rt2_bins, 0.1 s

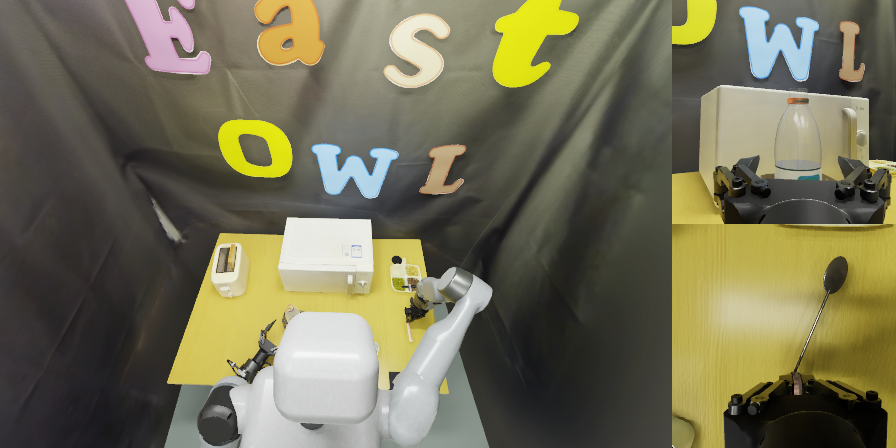R 414 -381 44, -8 12 -99, 7 -99 -12, 9. L 341 186 140, 84 -52 13, -53 -85 1, 89. Camera -72 -51 1382, 62 2 -78, 3 -100 0

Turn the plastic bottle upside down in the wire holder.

0 128 128 130 128 128 128 255 129 128 128 128 128 128 0
